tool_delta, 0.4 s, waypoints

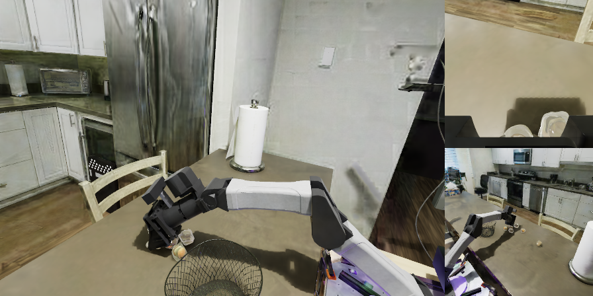R -154 486 512, -78 62 6, 10 3 99, 33. Camera 499, 2 35 94, 100 -7 0

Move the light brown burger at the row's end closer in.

R508490507501504496496
